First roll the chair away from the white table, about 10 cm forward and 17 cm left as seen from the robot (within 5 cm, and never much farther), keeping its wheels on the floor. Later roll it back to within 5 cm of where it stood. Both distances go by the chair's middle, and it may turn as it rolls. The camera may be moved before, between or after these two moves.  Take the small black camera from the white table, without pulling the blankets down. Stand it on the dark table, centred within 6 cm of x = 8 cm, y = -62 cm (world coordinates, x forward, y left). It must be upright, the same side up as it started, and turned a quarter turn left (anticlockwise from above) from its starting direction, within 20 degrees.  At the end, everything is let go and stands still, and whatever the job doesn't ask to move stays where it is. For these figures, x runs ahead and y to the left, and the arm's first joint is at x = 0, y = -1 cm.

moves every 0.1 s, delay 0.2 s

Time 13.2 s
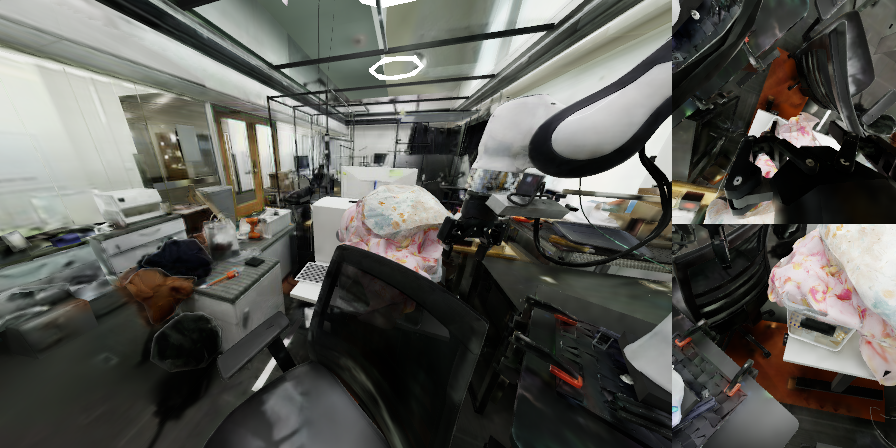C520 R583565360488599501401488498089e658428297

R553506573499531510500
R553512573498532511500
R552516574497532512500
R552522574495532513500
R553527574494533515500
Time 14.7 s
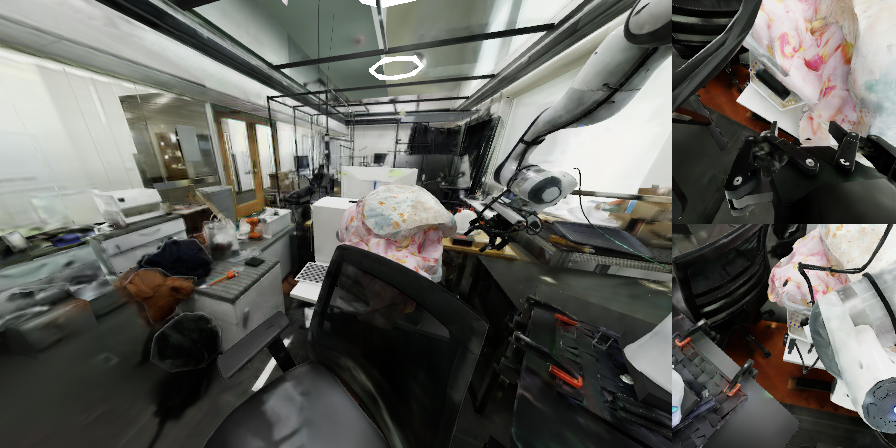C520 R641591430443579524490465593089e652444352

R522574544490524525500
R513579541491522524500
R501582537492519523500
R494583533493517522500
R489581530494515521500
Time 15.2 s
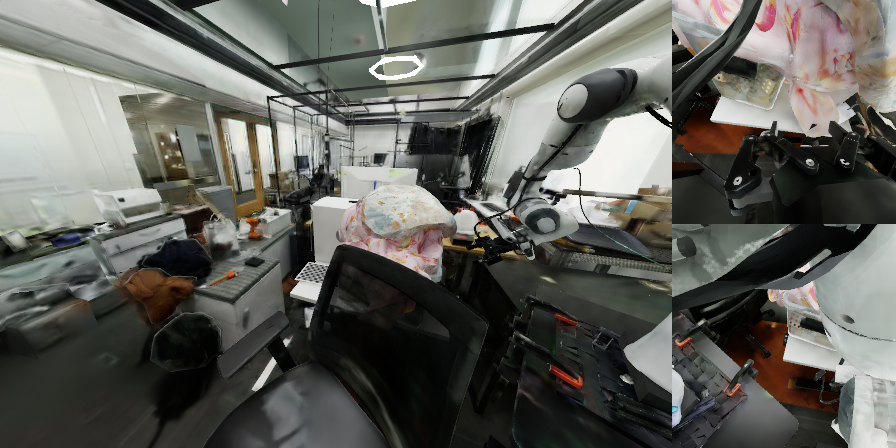C520 R652617446431561539534479592089e662472376

R488578528494513520500
R490569525495511518500
R492560523496510516500
R494545520497507513500
R495534517498505511500
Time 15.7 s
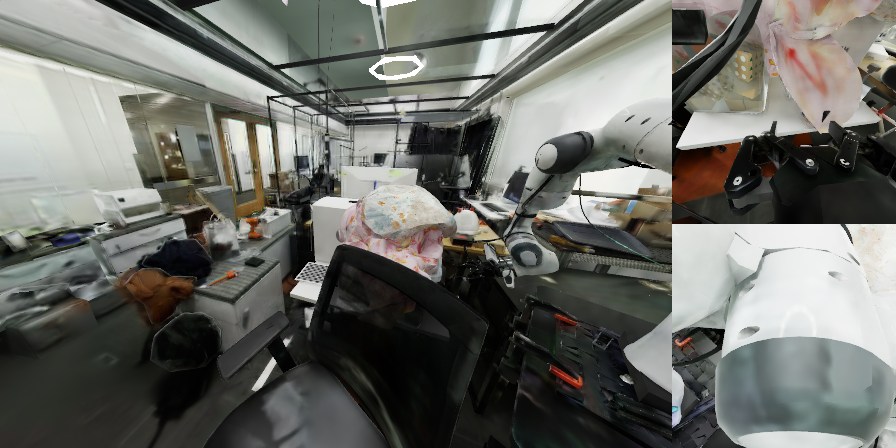C520 R648645453427548549553494585089e669500384

R497519513498503508500
R498509509498501505500
R498501506498500504500
R498498504499500503500
R498497502
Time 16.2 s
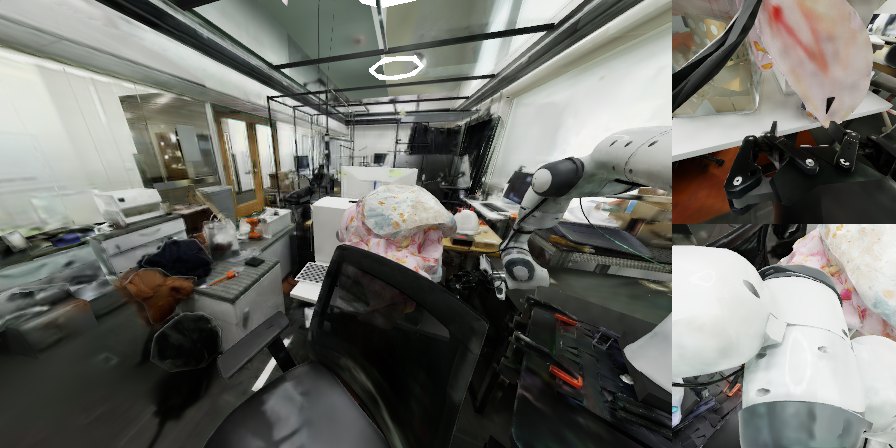C520 R648654456426543552557498582089e672514385

R498498501
hold
hold
hold
R500500498
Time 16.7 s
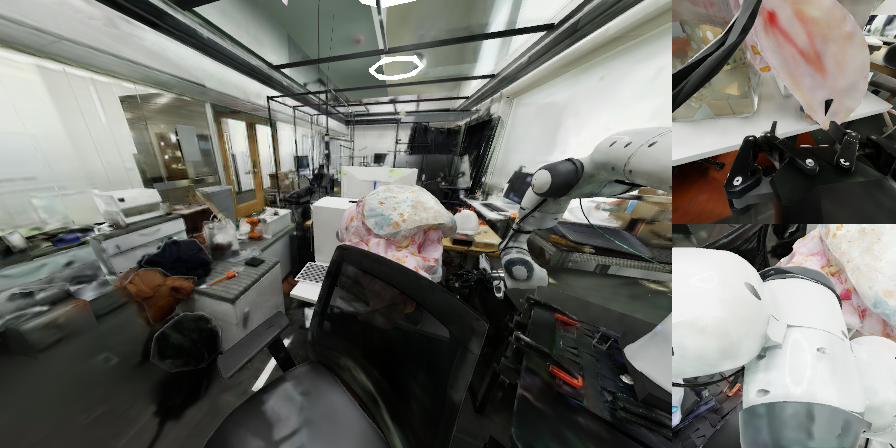C520 R647653457426542552558500582089e672515385

R501500498
R501500498
hold
hold
R499500498
hold
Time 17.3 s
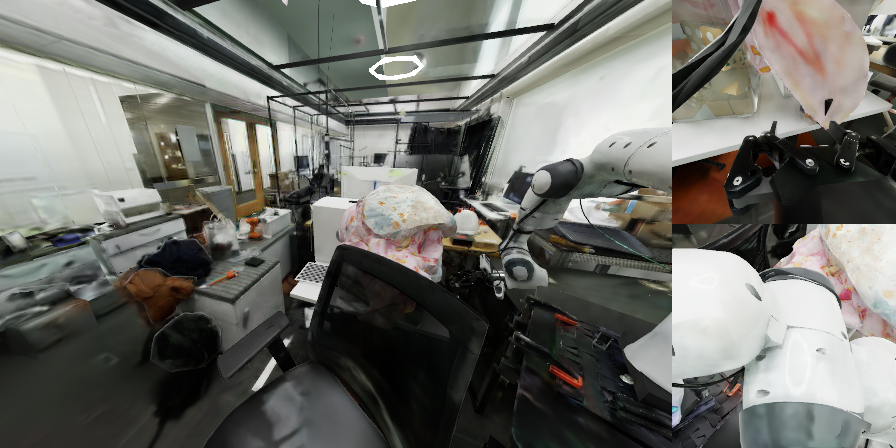C520 R647654457426542552558500582089e672515385

hold
hold
hold
hold
R494503501499503500460
R488506502499506500460
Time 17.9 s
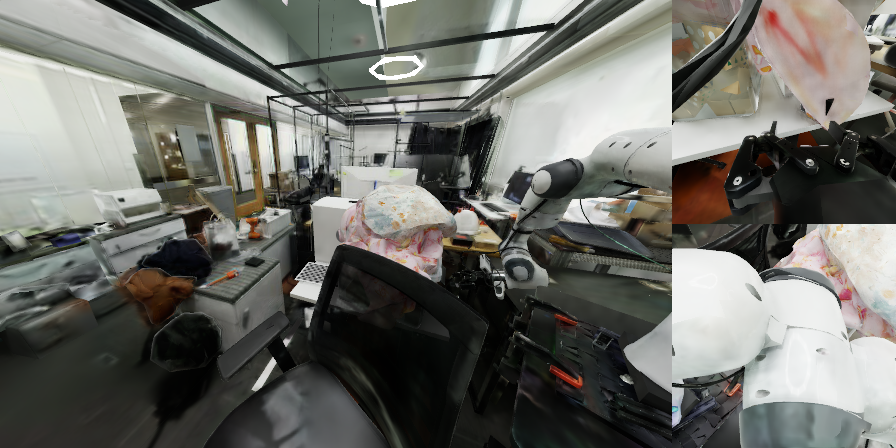C520 R647654457425542552557500582089e672515385

R477512505500513500460
R468518506500519499460
R463523507500522497460
R462524506499523496460
R468521511499521496464
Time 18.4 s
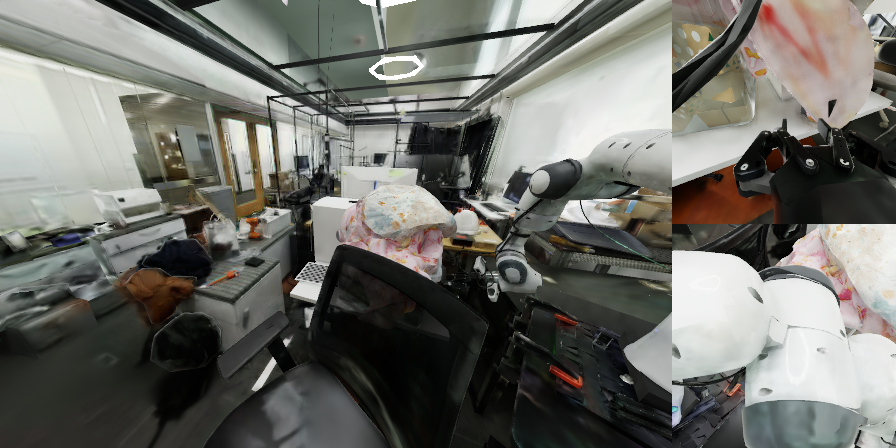C520 R639657460432540562568502573049e670517385

R475518516499519496474
R483515522499517496483
R488514529499515496493
R494513528499515496507
R497513526499514496507
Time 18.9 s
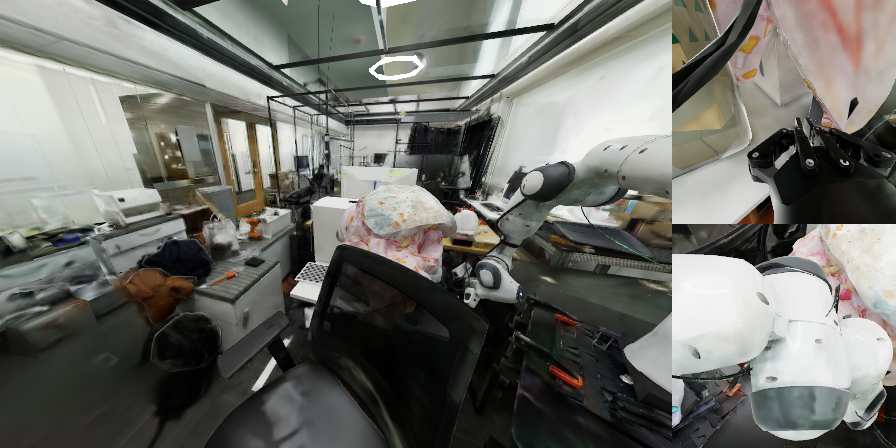C520 R628661466448540576583503556013e665521385

R505512518498515497519
R511511513498515497513
R515510509498514497525
R516508507498513497516e515508497
R516507507497510497528e518508497
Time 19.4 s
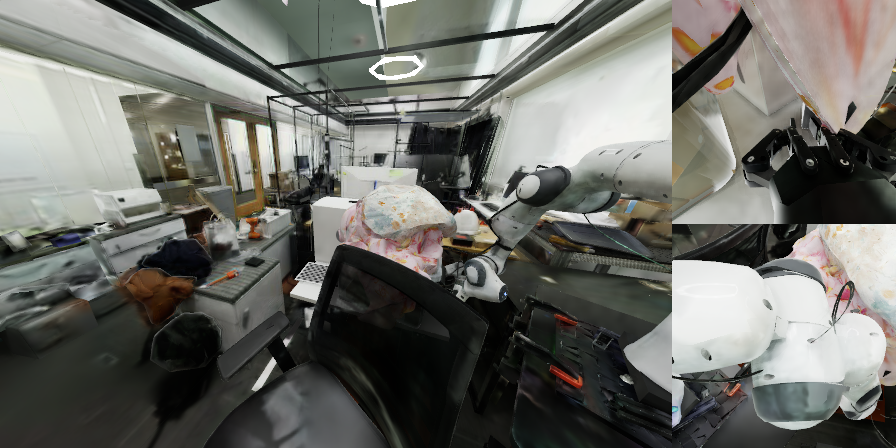C520 R629663473460540583590503543032e663524385

R516506507497508497520
R518506507498506497526
R515506507498504497517
R512507506497502497528
R510507506497502497521e513508496
